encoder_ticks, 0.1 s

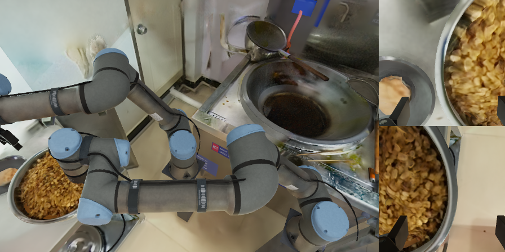R joints 35 -136 -40 -83 86 119, -356 480 217, -4 19 -98, 7 -98 -20, 88. L joints -316 -121 -59 -96 97 -236, -400 859 226, -1 -16 -99, 15 -98 15, 88. Camera -443 -9 963, 54 33 -77, 53 -85 0
2443,501,1591,1101,3024,3401,88,-1548,674,1371,955,3147,-636,88

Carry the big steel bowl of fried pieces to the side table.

2444,503,1595,1096,3024,3402,88,-1549,672,1378,949,3147,-637,88
